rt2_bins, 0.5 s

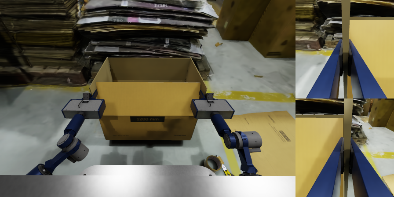R 614 -277 400, 97 -1 -26, -1 -100 1, 4. L 614 272 399, 97 -2 -25, -1 -100 1, 4. Base. Camera 117 1 924, 66 0 -75, 0 -100 0

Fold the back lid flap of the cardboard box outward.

0 96 128 99 129 152 128 249 95 128 98 129 153 128 251 128 128 128
